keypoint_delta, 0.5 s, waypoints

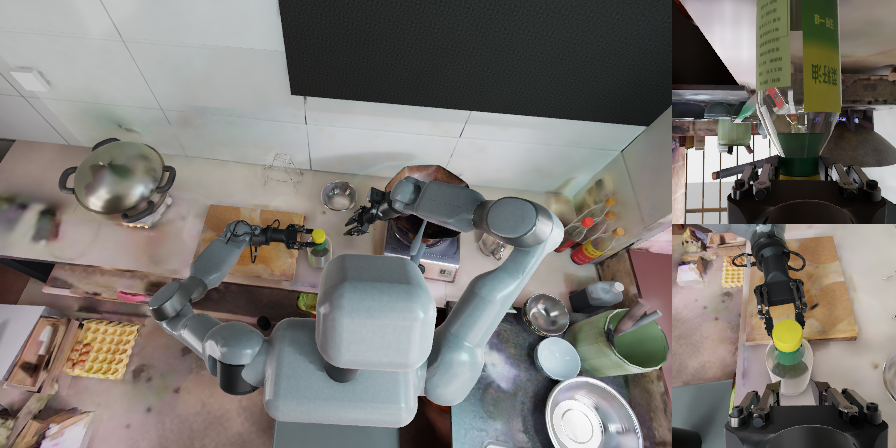R 39 1110 566, -55 84 6, 14 3 99, 36. L -60 1196 571, 99 17 -1, 1 0 100, 42. Camera 1368, 0 88 47, 100 0 0

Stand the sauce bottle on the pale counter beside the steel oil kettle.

R427504513505497475485495485 L498500501499502458501502543
